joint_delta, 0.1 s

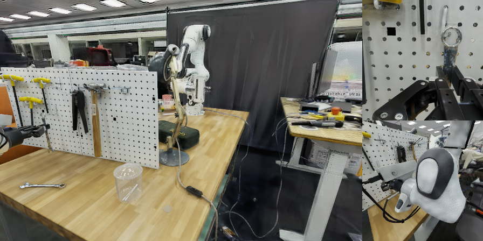R joints 39 39 13 -127 -146 99 -16, 525 435 160, 97 26 -1, 26 -97 0, 15. Camera 170 -492 444, 82 49 -30, 52 -86 1

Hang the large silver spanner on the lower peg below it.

R500497500497500498498485
